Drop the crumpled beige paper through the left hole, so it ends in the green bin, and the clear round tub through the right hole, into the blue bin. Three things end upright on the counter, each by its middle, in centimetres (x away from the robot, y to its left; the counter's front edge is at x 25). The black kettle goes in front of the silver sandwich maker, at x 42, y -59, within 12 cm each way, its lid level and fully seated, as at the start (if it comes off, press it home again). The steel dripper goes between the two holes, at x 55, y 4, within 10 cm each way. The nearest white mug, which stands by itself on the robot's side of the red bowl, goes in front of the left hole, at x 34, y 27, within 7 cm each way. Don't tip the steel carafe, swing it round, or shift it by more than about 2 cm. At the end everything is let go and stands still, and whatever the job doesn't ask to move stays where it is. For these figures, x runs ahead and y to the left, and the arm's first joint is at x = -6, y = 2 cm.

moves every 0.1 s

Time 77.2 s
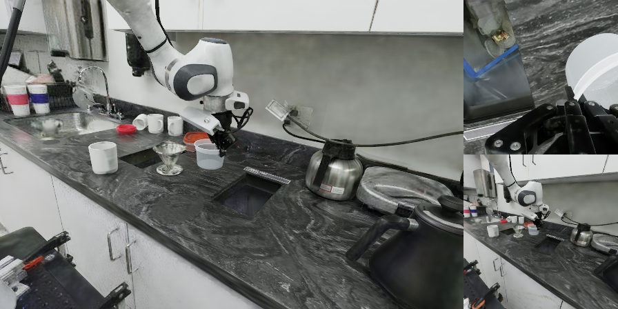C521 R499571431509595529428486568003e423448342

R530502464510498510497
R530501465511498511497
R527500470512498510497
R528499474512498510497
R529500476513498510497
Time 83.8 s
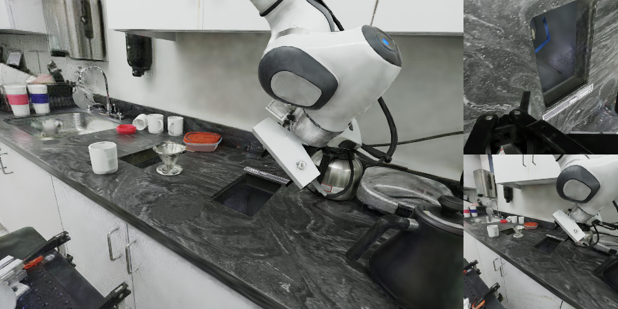C521 R531559383482580558437446555088e438450325

R498503497497499503500
R499505498497499503500
R500505498497500503500
R501504499498500502500
R502503500
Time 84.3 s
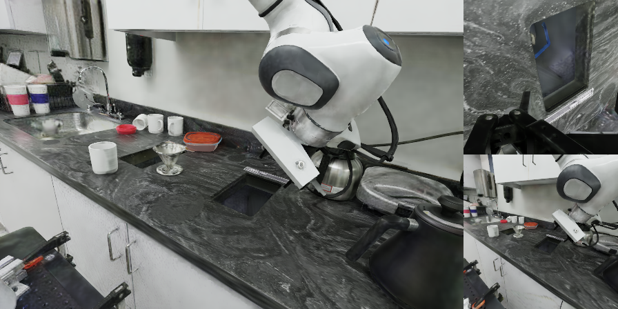C521 R530560382480581556438446556088e438450325

R503501501
R503500501
R502499501
hold
hold
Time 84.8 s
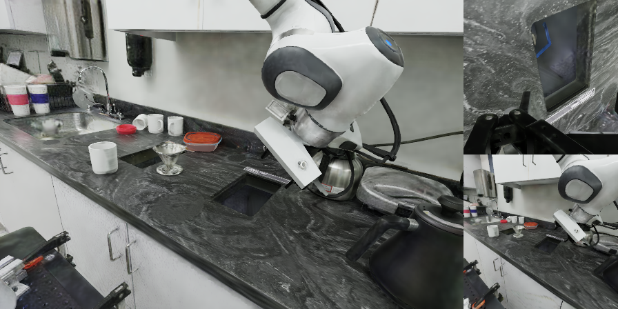C521 R531560382480581556438446556088e439451326

hold
hold
hold
hold
hold
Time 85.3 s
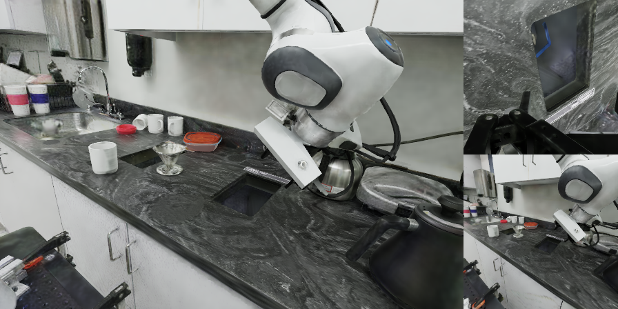C521 R531560382480581556438446556088e439451326

hold
hold
hold
hold
hold
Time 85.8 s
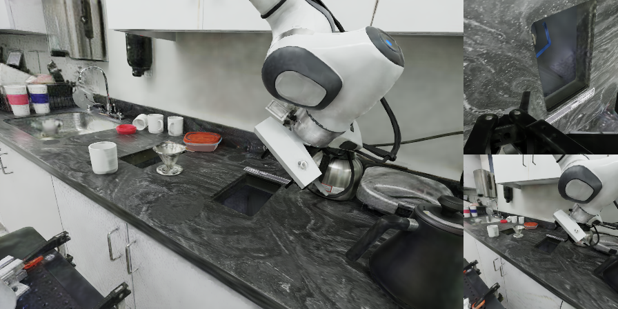C521 R531560382480581556438446556088e439451326

done
